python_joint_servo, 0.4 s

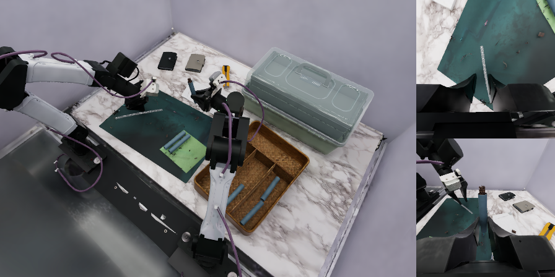R joints 27 136 76 75 -65 12, 400 71 140, -4 99 12, 100 4 2, 17. L joints -8 75 36 -20 15 39, 277 251 59, 46 -32 -83, -73 -66 -15, 28. Camera -58 -349 831, 41 32 -85, 62 -79 0
right.servo_j([0.470, 2.367, 1.329, 1.304, -1.138, 0.215])
right.gripper.move(0.017)
left.servo_j([-0.138, 1.311, 0.636, -0.355, 0.266, 0.682])
left.gripper.move(0.028)

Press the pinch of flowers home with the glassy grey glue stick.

right.gripper.move(0.010)
left.servo_j([-0.046, 1.291, 0.547, -0.196, 0.425, 0.585])
